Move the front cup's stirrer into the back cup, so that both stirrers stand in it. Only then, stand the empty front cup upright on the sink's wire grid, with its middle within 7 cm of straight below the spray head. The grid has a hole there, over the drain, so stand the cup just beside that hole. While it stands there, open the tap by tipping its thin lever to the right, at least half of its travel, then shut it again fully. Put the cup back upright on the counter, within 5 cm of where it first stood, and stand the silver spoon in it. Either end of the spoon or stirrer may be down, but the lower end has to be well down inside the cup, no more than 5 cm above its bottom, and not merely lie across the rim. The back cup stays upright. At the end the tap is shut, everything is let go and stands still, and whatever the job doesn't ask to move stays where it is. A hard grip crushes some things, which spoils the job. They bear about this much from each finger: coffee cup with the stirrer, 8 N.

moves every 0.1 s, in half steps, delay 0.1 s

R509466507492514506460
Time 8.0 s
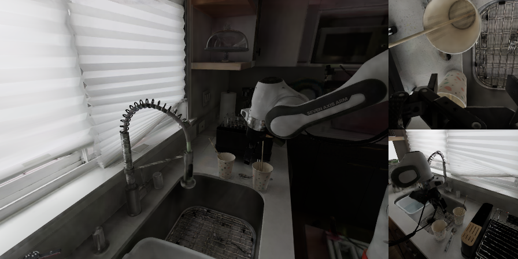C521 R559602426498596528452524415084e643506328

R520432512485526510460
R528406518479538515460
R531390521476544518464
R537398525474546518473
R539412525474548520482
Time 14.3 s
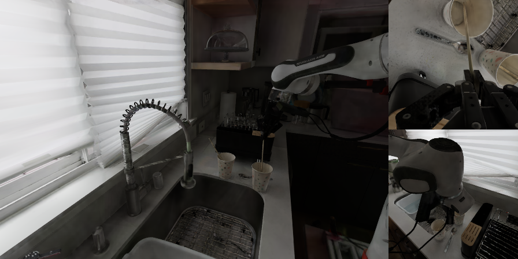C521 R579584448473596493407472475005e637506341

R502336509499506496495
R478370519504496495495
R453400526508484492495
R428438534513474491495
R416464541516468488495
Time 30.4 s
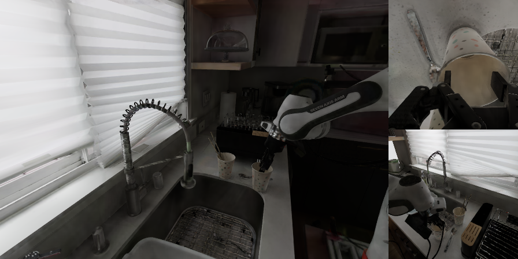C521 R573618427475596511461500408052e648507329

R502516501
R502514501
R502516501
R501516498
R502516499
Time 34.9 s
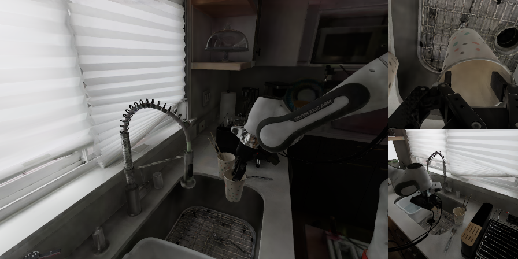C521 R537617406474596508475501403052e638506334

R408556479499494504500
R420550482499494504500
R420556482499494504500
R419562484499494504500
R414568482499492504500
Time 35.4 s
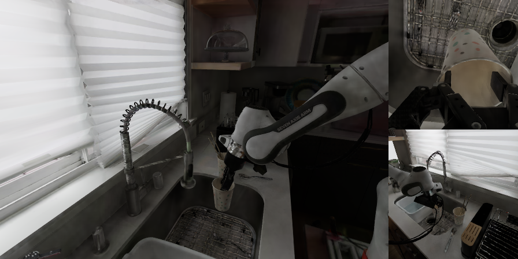C521 R525625401473596506478500402052e627506339

R430558489499494504500
R430564491499494502500
R432570491501494502500
R428574490501492504500
R429586488501494504500
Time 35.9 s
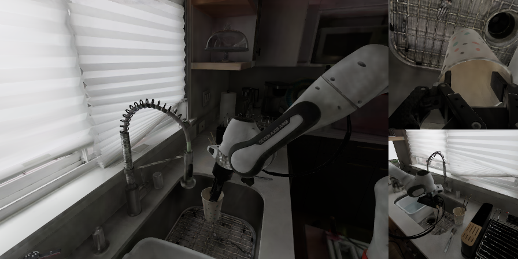C521 R515634397472596504480499402052e614508344

R430594489501494502500
R438592493
R439596495
R443598496
R443602496
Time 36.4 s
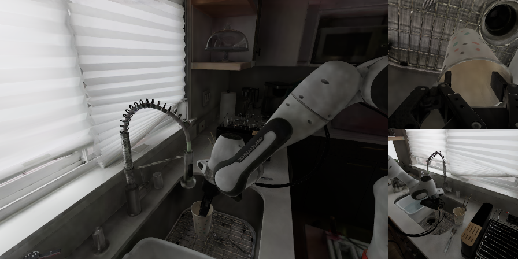C521 R505649393472596503481498402052e600514347

R456580502
R462576504
R469570508505498504500
R471564508505498504500
R475560508
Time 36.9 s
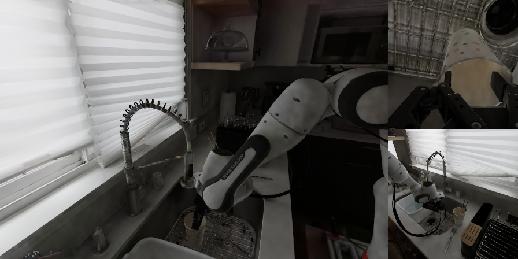C521 R499661391472596503482498402052e589520351

R481552509
R486546513
R492540514
R496536515
R498534516
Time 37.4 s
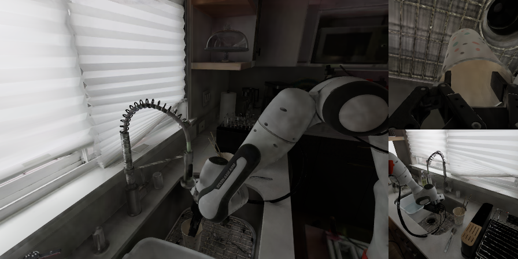C521 R497667390472596503482498402051e584524353

R498534514
R498534514
R499532512
R499526512
R499520512
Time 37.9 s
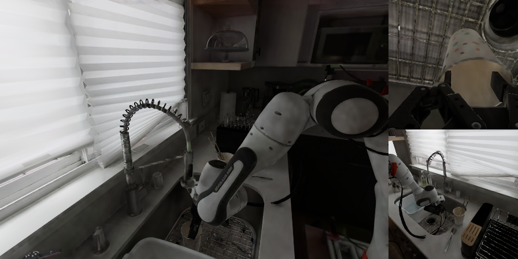C521 R496670390472596503482498402051e582526354

R500516515503498503483
R500514515503498503483
R501514511504498501487
R502512509
R499506502
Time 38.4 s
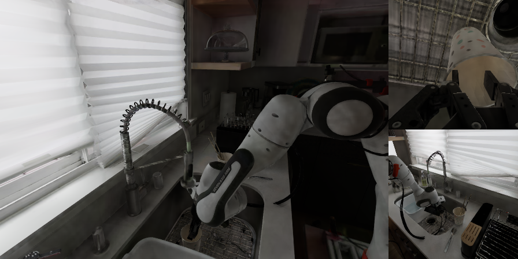C521 R496672392471596504482499402035e581527355

hold
hold
hold
hold
hold
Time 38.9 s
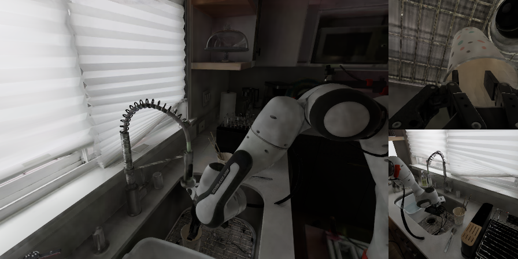C521 R496672392471596505483499402035e580528355

hold
R504498501
R504498501
hold
hold
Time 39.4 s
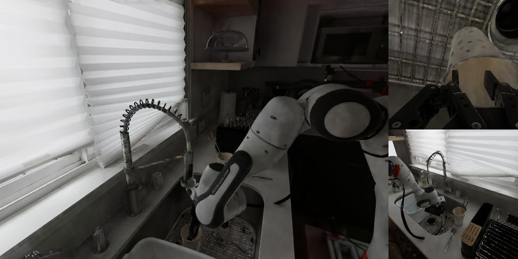C521 R496672392471596505483500402035e581527354

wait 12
R512454501
R522408502
R529370514496494505493
R535346524495486509493
R539342538496478513495
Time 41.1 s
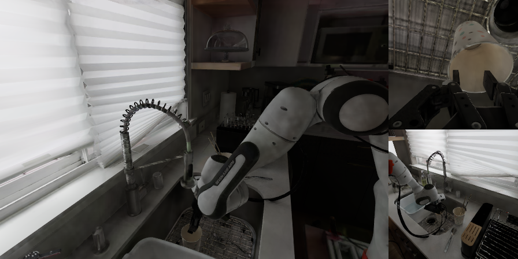C521 R497659394469595504483499401027e589521352

R542348549495474517500
R526360549495472519500
R510370546497470520500
R478380542496466522500
R451386542495462526500
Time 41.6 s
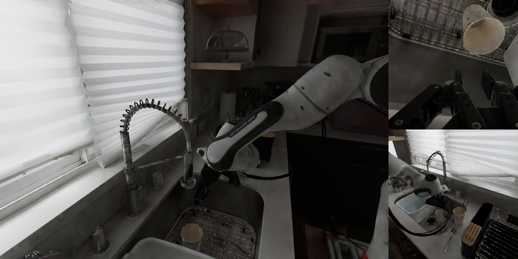C521 R502632403458591496497494400028e605511349

R415394545496458530500
R390402550495456532500
R371412551495456534500
R358424556495456534500
R348434559495456534500
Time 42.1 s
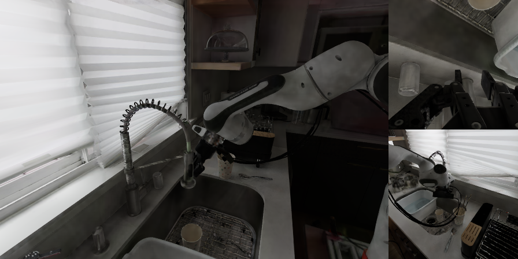C521 R487610407444581480522492403028e606512351

R345440565495456534500
R342440568494456536500
R343440570492456535500
R381464560494468528500
R419488552497480518500
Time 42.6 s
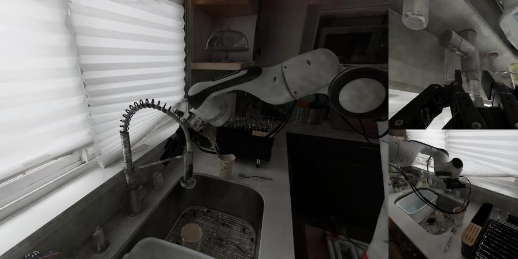C521 R465595413437568462547494412028e596520362

R451508540499490510500
R471510529500494508500
R481508524500496506500
R485508523500496506500
R490508522
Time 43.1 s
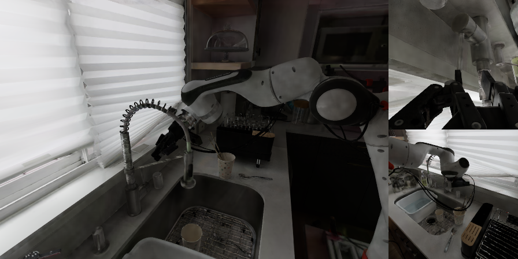C521 R460595415436566460550496414028e591526368

R493508517
R495506509
hold
R499498496
R500496494
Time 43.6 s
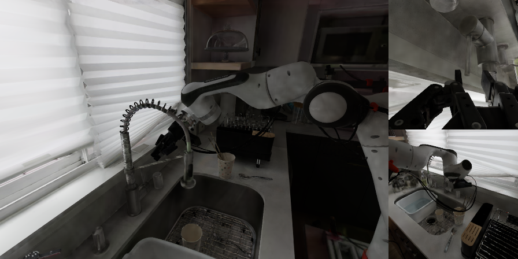C521 R458597418436565459551497414028e590528370

R503498497
R505498497
R504500499
R505500497
R505500497
R505500497
R505500497
R505500497
R505500497
R505500497
R504500499
R504502499
hold
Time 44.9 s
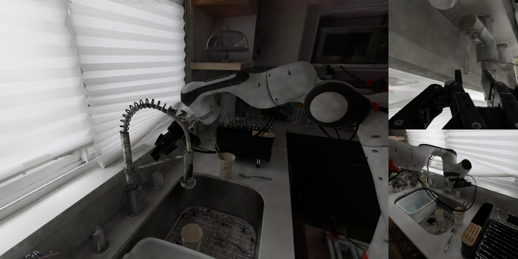C521 R458596417436564459551497414028e590527370

hold
hold
hold
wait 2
R478518488
R459538476
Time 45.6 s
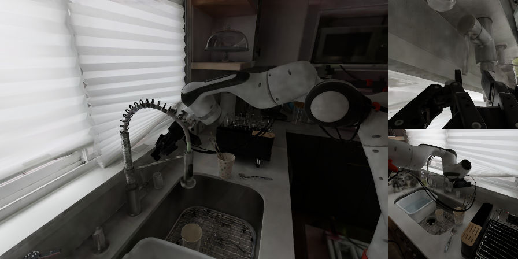C521 R459597417436565459551497414028e590527370

R459538476
R445550472
R439556473
R440552477
R443546482
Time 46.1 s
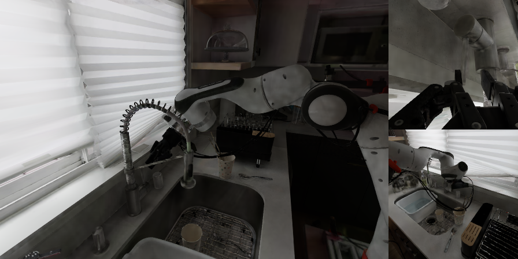C521 R452604410437566460551497414028e586529369

R452530493
R460518501
R467508505
R471502506
R473500509497500503472
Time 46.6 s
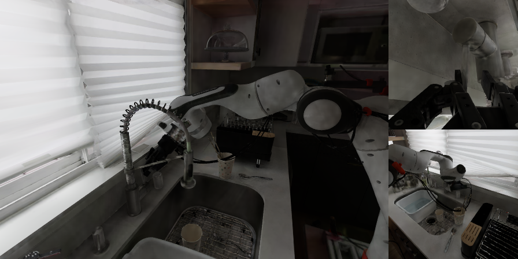C521 R450608408437566460551497414028e584532369

R475500509497500503472
R476502506495500503476
R480502498496498501485
R481502493496498501490
R481502495496498501490
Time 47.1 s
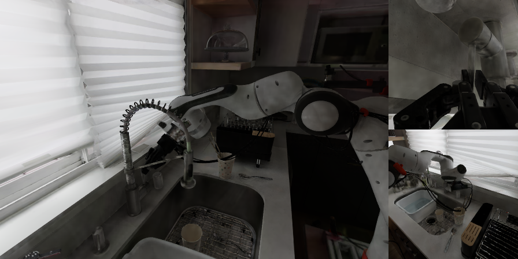C521 R449608410436566461550497414011e583533370

R481502495498498501490
R481502495
R481502495
R481502495
R481502495
R486506504486500506490
R491512516476502510490
R491510516476502510490
R495516524476502512490
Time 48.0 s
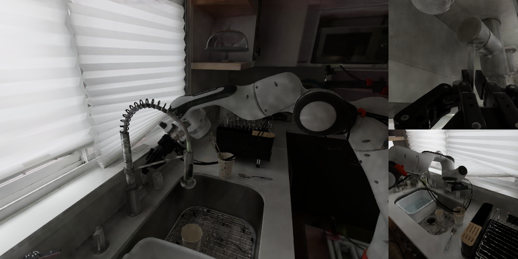C521 R449609410435562456549491413010e583534372

R497518526478500512490
R498520529480500513490
R497518526487500511490
R497520526489500511490
R497522526491500510490
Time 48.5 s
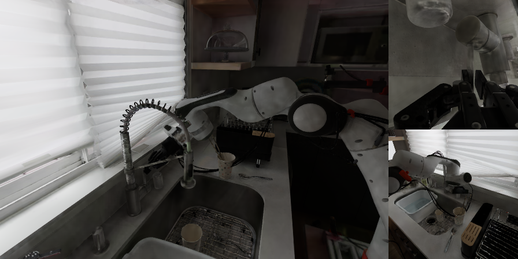C521 R450610412431553450548481414010e584537376

R498524529489500511490
R500526531489502511490
R500526531491502510490
R498524529495500509490
R497522526500500506490
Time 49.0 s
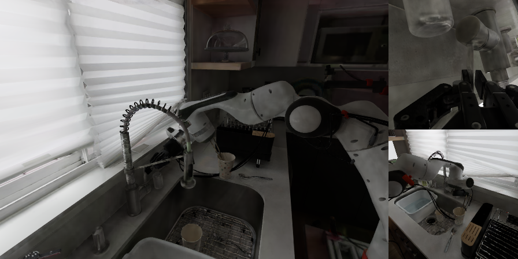C521 R450611414429545446548475416010e584539379

R495520524505500505490
R495520524505500505490
R495520524507500506490
R495520524507500506490
R495520524507500506490
R495520524507500506490
R492512512516498500490
R489504501528496495490
R486498490540494492490
R483492481549494489490
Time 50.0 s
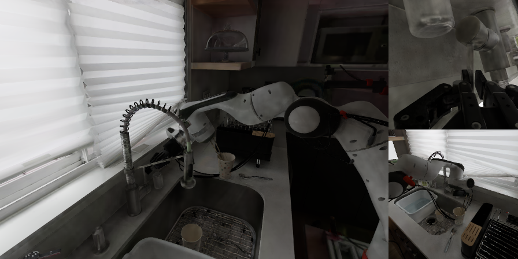C521 R450610413431548446550478416010e584539378

R483492479544496490490
R485496479536500491490
R486498482527502493490
R488500484521504493490
R490500483518502495490
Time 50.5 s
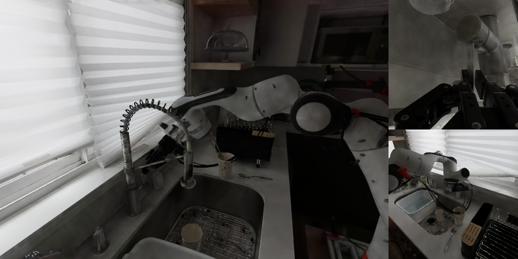C521 R448608410435561455552491415010e583535373

R488498478518502495490
R488498476516500496490
R488498476513500497490
R488498476511500499490
R488498476508500500490
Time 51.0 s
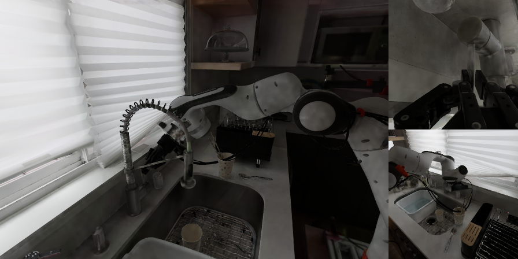C521 R448608410436565458551495414010e583533371

R488498476506498500490
R488498476506498500490
R488498476506498500490
R488498476506498500490
R488498476506498500490
R488498476506498500524
R488498476506498500524
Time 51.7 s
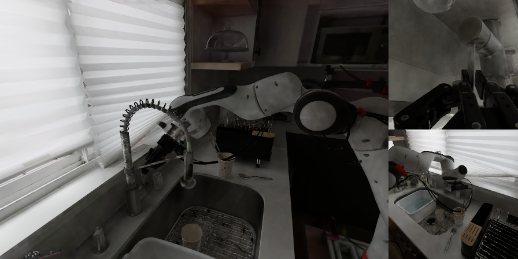C521 R448608410436565459551495414011e583533371

R488498476506498500524
R494498490506500500515
R505498504504502499506
R513500514
R515502513
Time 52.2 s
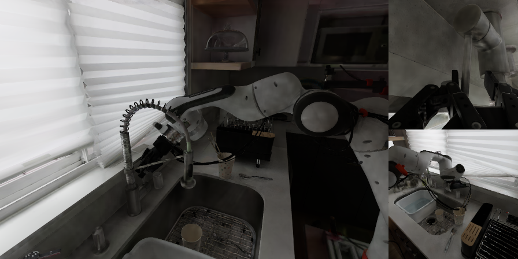C521 R445608406436565460551498414034e582533369

R514502508
R512502503
R507502498
R503500497
R499500496
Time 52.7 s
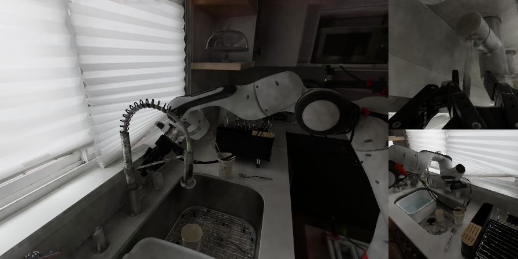C521 R447608407436566460551498414034e583532369

R505494504
R511490511
R532474528
R549458541
R572458541497502497500
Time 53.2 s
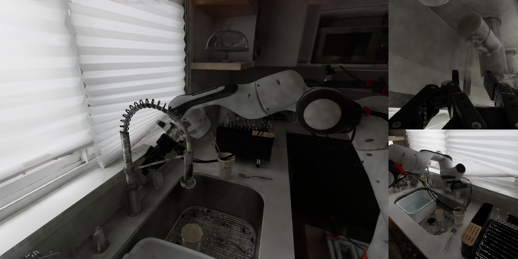C521 R450606410436566461550498413034e585530369

R588464535497504495500
R576478519497502495500
R578502497499506489500
R578524480502510484500
R582540473503514480500
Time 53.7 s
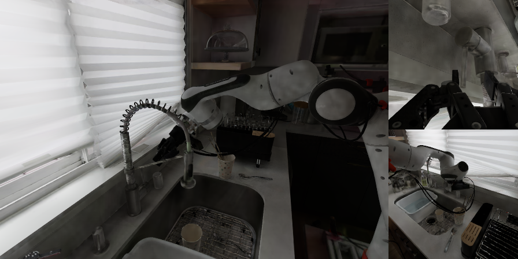C521 R463603416437569463547495412034e593524367

R585546472506518479500
R587546472508520479500
R587544472508522479500
R589544473510522480500
R589544473510522480500
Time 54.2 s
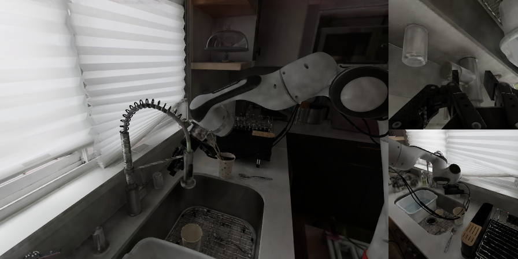C521 R478612411444578473535493407034e599517360

R588542475508520479500
R582546473508520479500
R578548474508522479500
R570548474507522481500
R558556471507522481500
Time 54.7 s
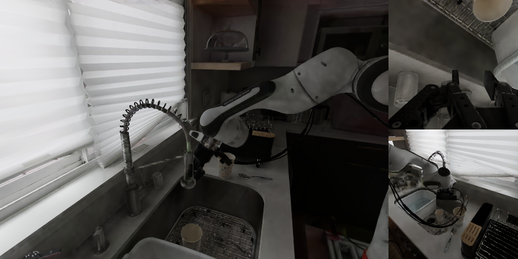C521 R494623407453586483522493403034e605513353

R548562468509522482500
R535554472509518484500
R519560470506516485500
R507566469506516487500
R496560476505514489500
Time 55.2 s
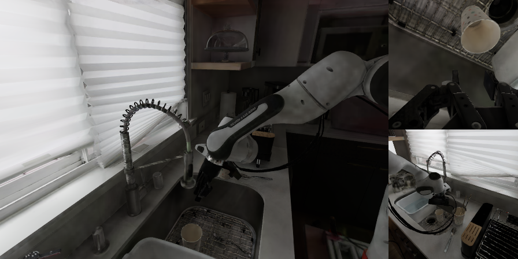C521 R503635400462592492511496401034e605512350

R482570474505514489500
R470578475505514489500
R463582477505512489500
R464568486502510492500
R465560490502508494500
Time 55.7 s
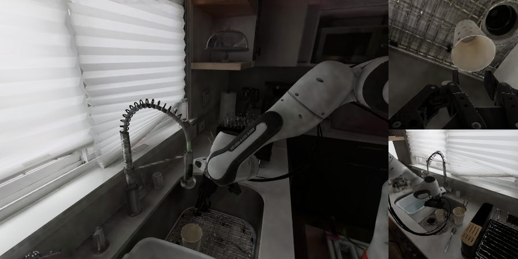C521 R503647393469595497504498400034e601514350

R466550495501508496500
R465544499503506497500
R463540498502506499500
R463536500
R464532502
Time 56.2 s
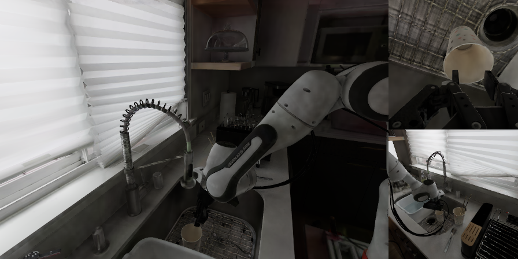C521 R502654390471596499500499400034e595516351

R465528505501504498500
R465526505
R463526504
R463526504
R465522507
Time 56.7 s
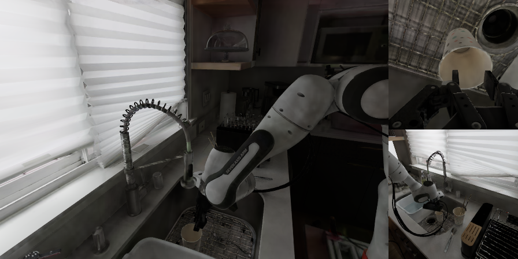C521 R501658389473596499499499400034e593518352

R466516509
R468512510
R468510512
R470508510
R470508510
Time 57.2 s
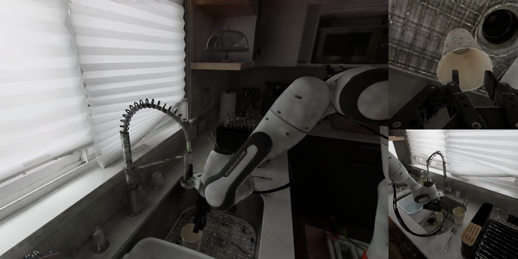C521 R501659389473596499499499400034e591519352

R473510509
R481510507
R490506506
R497502503
hold
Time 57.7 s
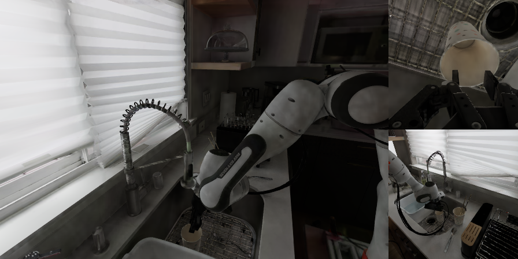C521 R497660390472596499499499400034e589521353

R502496499
R503496497
R505496497
R505496497
R505496497
R505496497
R505496497
R505496497
R505496497
R505496497
R505496497
R505498497
R504498499
hold
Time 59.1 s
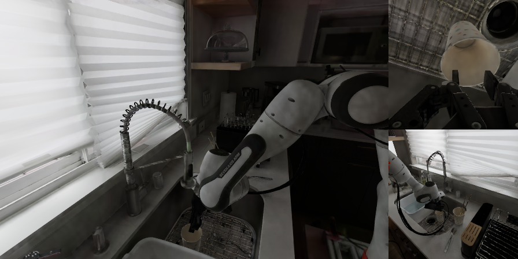C521 R497660390472596500499499400034e589521353

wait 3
R498506499
R498512499
R496518499
R496524499
R494528500
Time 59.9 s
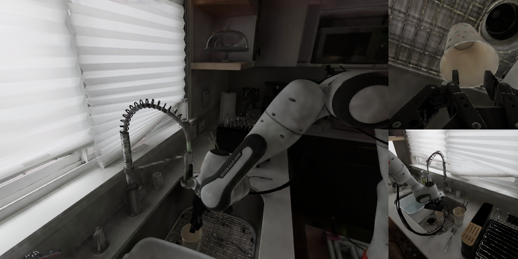C521 R498660390473596499499499400034e589521353

R491532502
R489536501
R487536503
R487536503
R484536504
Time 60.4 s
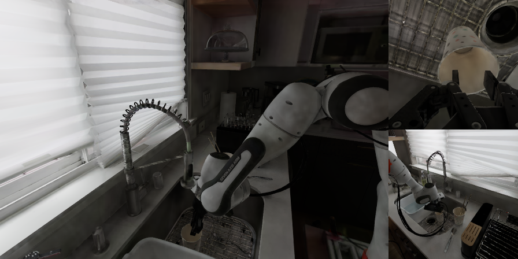C521 R499664389473596500499500400034e587522354

R484536506
R483536508
R481536507
R479534507
R479528507499500502518
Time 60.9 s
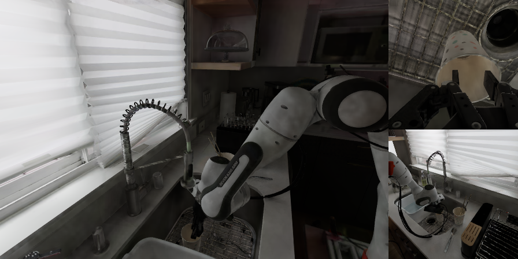C521 R499667389473596500498500400034e586523355

R479522509499500502518
R479518509499500502514
R479514509499500502505
R479514507
R481516507
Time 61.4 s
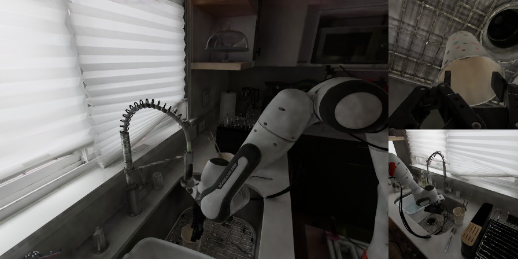C521 R498668389473596500498500400051e584525355

R484516506
R488512505
R491508502
R496502501
hold
